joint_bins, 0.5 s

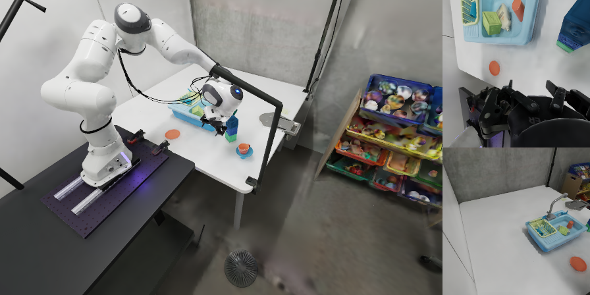R joints 17 58 -61 -118 75 98 87, 420 -244 136, 6 49 -87, 11 -87 -49, 87. Camera -265 -733 848, 60 36 -71, 51 -86 -1

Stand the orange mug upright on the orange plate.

125 139 119 143 124 139 117 255
